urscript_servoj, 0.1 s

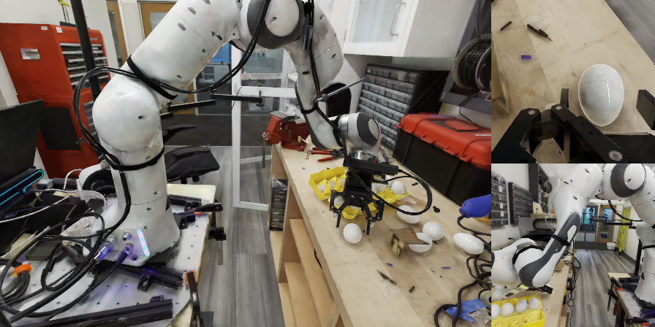R joints 22 44 -5 -98 -32 105 -31, 533 14 26, -30 -69 -66, -92 39 1, 70. Camera 220 -484 467, 3 90 -44, 100 -3 2
servoj([0.3778, 0.7751, -0.0934, -1.7047, -0.5653, 1.8246, -0.5466])
rq_move(51)

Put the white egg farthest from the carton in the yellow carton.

servoj([0.3778, 0.7741, -0.0933, -1.7057, -0.5653, 1.8246, -0.5466])
rq_move(63)
